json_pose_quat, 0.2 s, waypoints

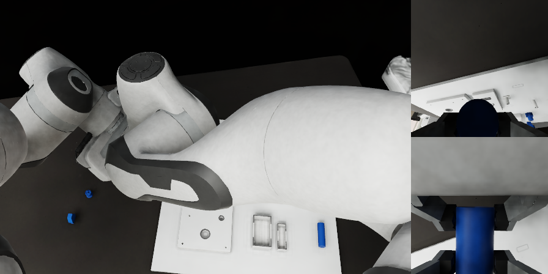R 520 33 98, 0 0 -100, 82 -58 0, 32. L 542 64 93, -41 -59 -70, 82 -58 1, 33. Camera 143 7 765, 53 -9 -85, -18 -98 0
{"right": {"position": [0.520, 0.033, 0.098], "rotation": [0.001, 0.888, 0.460, 0.000], "gripper": 0.032}, "left": {"position": [0.542, 0.064, 0.093], "rotation": [0.181, 0.819, 0.422, -0.344], "gripper": 0.033}}

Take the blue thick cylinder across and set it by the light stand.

{"right": {"position": [0.519, 0.033, 0.098], "rotation": [-0.001, 0.888, 0.459, 0.000], "gripper": 0.046}, "left": {"position": [0.543, 0.066, 0.092], "rotation": [0.176, 0.820, 0.426, -0.340], "gripper": 0.000}}
